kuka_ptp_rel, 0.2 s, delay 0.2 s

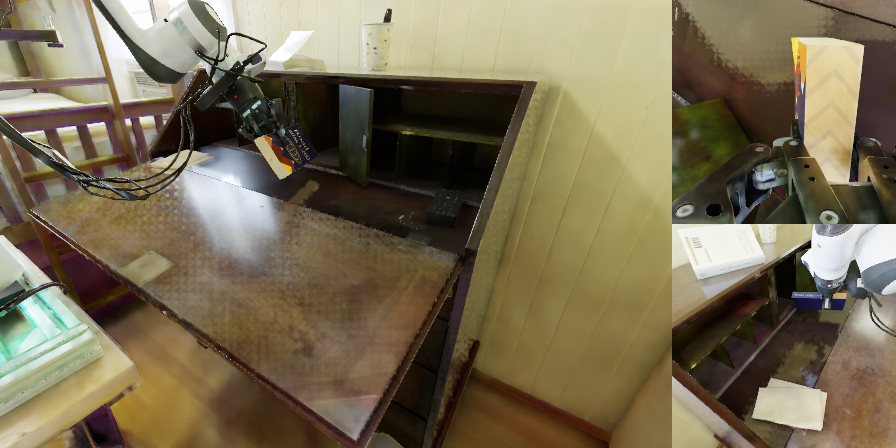R joints 28 18 -33 -127 -48 145 21, 573 -130 90, 15 -57 -81, -24 77 -59, 28. Camera -6 -693 294, 73 50 -47, 56 -83 0

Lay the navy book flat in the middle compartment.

PTP_REL {A1 -0.63, A2 3.50, A3 0.72, A4 4.40, A5 2.87, A6 -1.74, A7 -0.89}
GRIP(0.3)
